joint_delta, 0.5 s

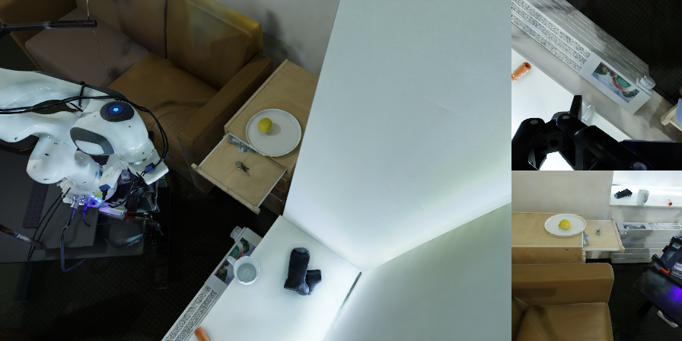R joints -13 -34 -10 -143 -19 116 -10, 353 -208 435, 4 -22 -98, 10 97 -21, 88. Camera 626 -601 1354, 2 46 -89, 100 -6 -1

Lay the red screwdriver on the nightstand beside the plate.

R477560464506498564516469
